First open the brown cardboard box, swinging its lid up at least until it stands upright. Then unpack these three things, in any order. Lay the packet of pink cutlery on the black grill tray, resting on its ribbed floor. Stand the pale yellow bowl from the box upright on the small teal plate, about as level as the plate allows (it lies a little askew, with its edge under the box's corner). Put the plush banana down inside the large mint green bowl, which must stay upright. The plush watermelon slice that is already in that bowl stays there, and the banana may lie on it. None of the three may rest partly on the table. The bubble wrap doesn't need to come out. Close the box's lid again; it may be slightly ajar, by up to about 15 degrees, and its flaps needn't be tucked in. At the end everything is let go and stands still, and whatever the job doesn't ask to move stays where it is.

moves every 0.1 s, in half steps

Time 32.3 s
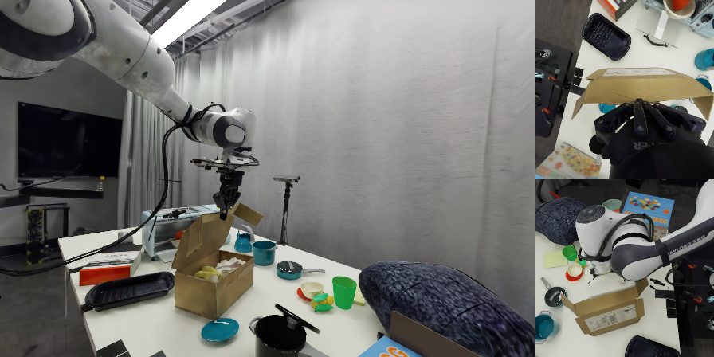C503 R463541429480598509541500591000e415456320

R432466521485498476500
R430472523487500478500
R429474524490500477500
R425480526490498480500
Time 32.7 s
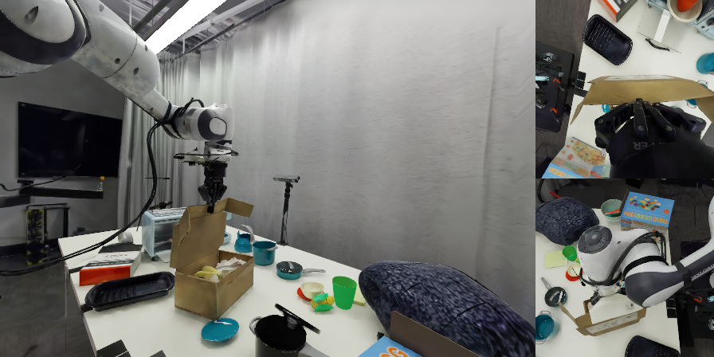C503 R451537434489599503542502591000e411455322

R421486528492498481500
R432492524494498485500
R439496524495498486500
R448500523497498488500
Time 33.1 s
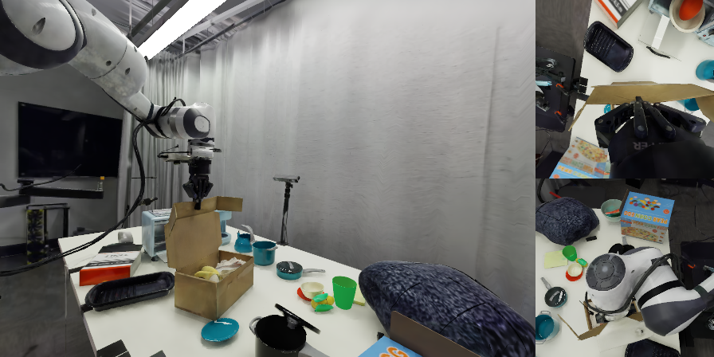C503 R439536438495600500542502591000e408455323

R468502516496498489500
R487504510496498492500
R525512494498498493514
R556520479500498497512
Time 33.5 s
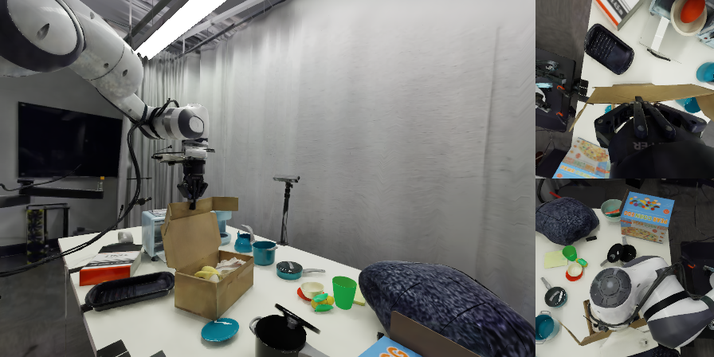C503 R436537439497600499542502591006e407455324

R578530469500498497529
R590538460501496498520
R591546459503494500518
R563536473504492501511
